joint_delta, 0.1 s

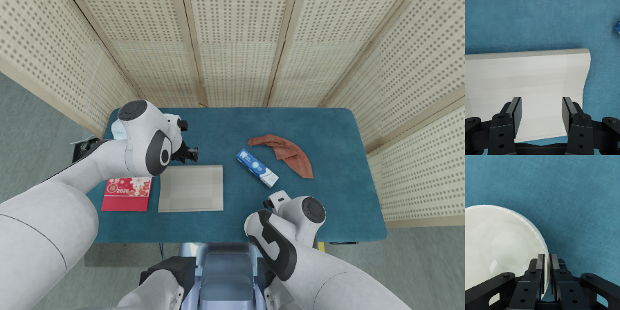R joints -11 -11 29 -175 44 159 -94, 261 -189 64, -6 15 -99, 41 -90 -16, 5. L joints 0 -4 -9 -138 -14 135 -45, 478 149 212, 0 -16 -99, 1 -99 16, 38. Camera 234 -24 877, 37 0 -93, 1 -100 1

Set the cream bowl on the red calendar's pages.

R439341560497489346526495 L500500500500500500500501
